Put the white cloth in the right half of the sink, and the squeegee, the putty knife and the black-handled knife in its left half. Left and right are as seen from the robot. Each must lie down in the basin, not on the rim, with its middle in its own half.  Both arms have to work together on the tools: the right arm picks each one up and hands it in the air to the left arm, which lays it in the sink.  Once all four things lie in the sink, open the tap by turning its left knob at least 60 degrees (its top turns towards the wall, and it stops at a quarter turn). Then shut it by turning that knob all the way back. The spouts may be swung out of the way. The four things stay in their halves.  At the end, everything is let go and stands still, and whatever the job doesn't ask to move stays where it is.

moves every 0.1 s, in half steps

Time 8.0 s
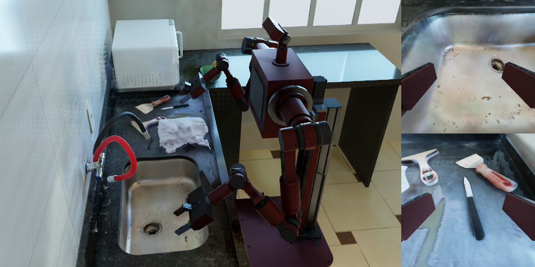C534 R477782754423563493492500600092e568803776 L481796539424564492490501600092e592806541

R500498502e497500494
R499500514502500498500e492502483
R496494520504498498500e482504464
R498492524502496496500e473506447
R501494524502492496500e469504434
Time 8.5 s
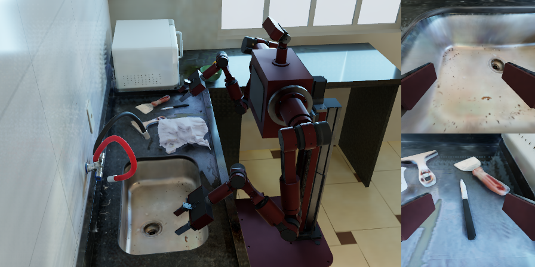C534 R477779757423563492488497599092e564804767 L481796539424564492490501600092e592806541

R506498521500490496500e467502426
R511504513499490494500e466498424
R513508509496488496500e467494426
R516512504496486498500e475492433
R517516494496488496500e480492442
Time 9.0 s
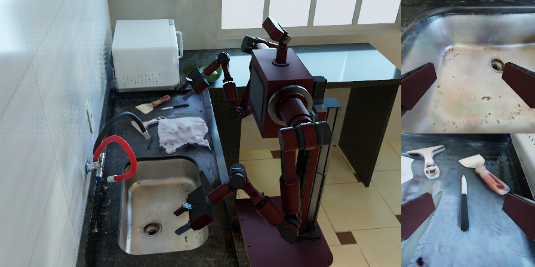C534 R480779759426565483475498597092e556803748 L481796539424564492490501600092e592806541

R515514495496490496500e484492458
R508510497496494498500e492496477
R504508502e501500492
R502506502
R502504504
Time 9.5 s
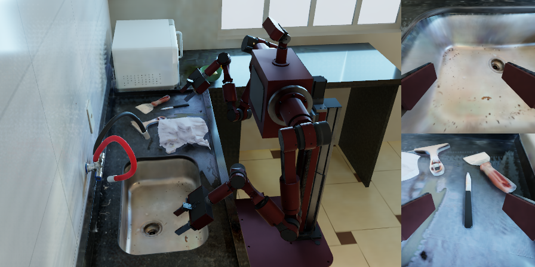C534 R482780758427565479472500596092e553801743 L481796539424564492490501600092e592806541

R502506504
R502506504
R502504502
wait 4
L500500498e503500494
L503504488498504500500e510496477
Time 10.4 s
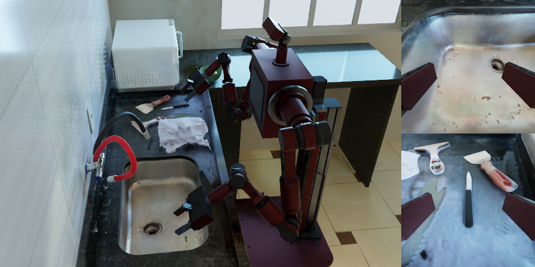C534 R482781758428566478472500596092e553801743 L481796539424564492491501600092e593805539

L506506477494508499500e519490454
L507506467490512499500e525484432
L510506459488514497500e531474413
L515502453488516497500e537462395
L516496447488520499500e542448382
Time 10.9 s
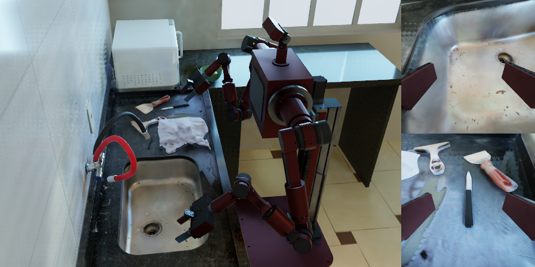C534 R482781758428566478472500596092e553801743 L484797529424565497504510599092e600798518

L515488449488522497500e541432376
L517478453486524497500e534414369
L514466457486528497500e532398371
L513456467488528497500e521382376
L510444479490528497500e512368385
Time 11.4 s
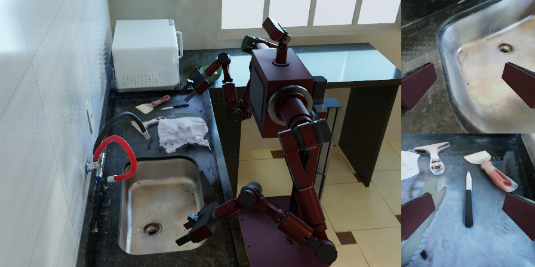C534 R482781758428566478472500596092e553801743 L488788518426567508528520594092e608772486

L508440497490532495500e499356393
L505434515492532495500e488348406
L501430530494530497500e476344423
L503432549496530496500e464346440
L502436562499530494500e454350457
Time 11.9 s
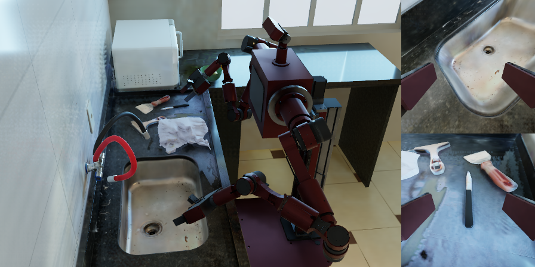C534 R482781758428566478472500596092e553801743 L489770526433570526554522581092e603733465

L503440571501530494500e447358472
L506448579501528494500e445370486
L509458583503526492500e440386496
L510462577503522494500e445402504
L511474571503518494500e449418509
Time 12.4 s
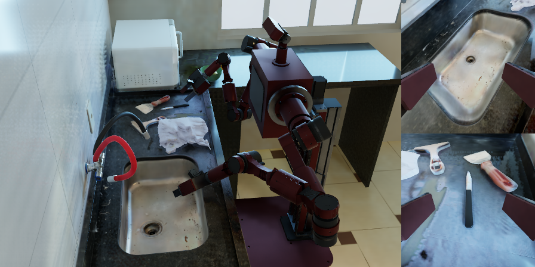C534 R482781758428566478472500596092e553801743 L490759545444572541572518567092e590704461

L510478557501516494500e457436512
L510486543501512494500e467454511
L505494527502506496500e481476506
L501498510e494490501
hold
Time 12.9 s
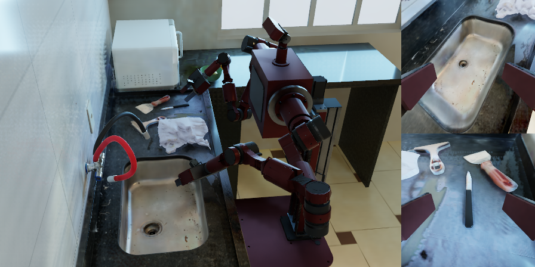C534 R482781758428566478472500596092e553801743 L492755555450573547578513561092e582693464

hold
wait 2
L500502520498502500500
L498504540496504498500
L494508582491510493500
L490510616487516491500
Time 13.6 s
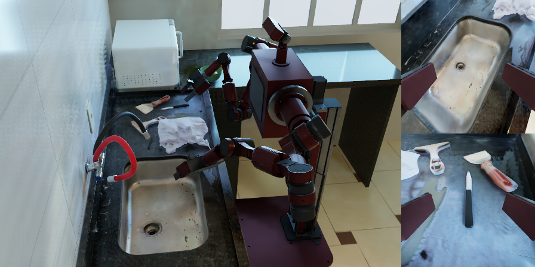C534 R482781758428566478472500596092e553801743 L491756568455576546581513557092e568680472

L492514634487520491500
L492516640485520488500
L492516640485520488500
L492516640485518490500e390426670
L492516640485518490500e411438680
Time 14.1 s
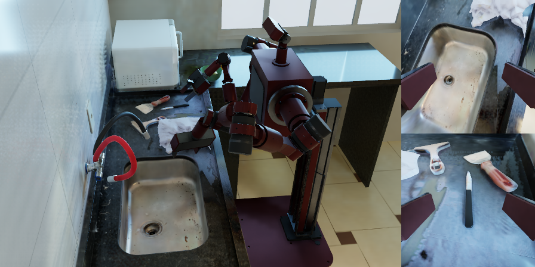C534 R482781758428566478472500596092e553801743 L488759601469585543590512543092e535655506

L492516640485518488500
L492514638485518488500
L493514640487516489500
L495514642487516487500
L493516640485518488500
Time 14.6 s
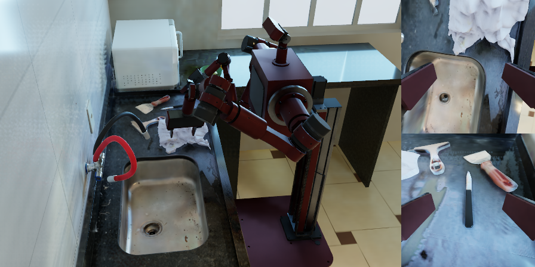C534 R482781758428566478472500596092e553801743 L484762642485593534597506524092e517658550

L494522632489514489500
L497526626491514491500
L496534612491512493500
L500546600491510493500
L501552589494508495500
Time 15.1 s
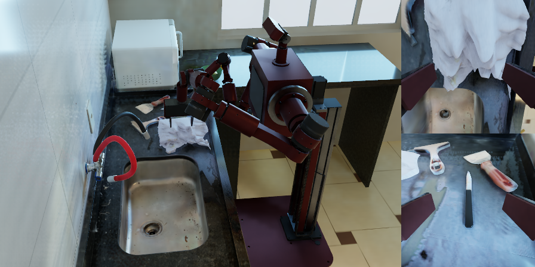C534 R482781758428566478472500596092e553801743 L482770673495596527599501513092e510675582

L500558574498506498500
L501546550
L501532532
L502516516
L504506504
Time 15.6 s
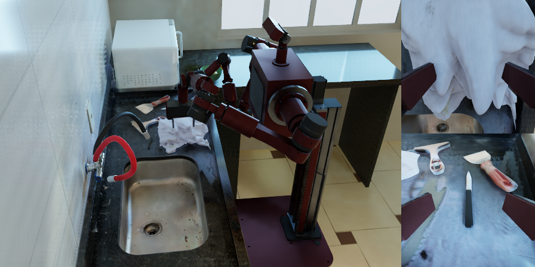C534 R482781758428566478472500596092e553801743 L484779684498596527600500510092e511685594

L500500500
hold
L498512500
L500526500
L500538500
L500546500
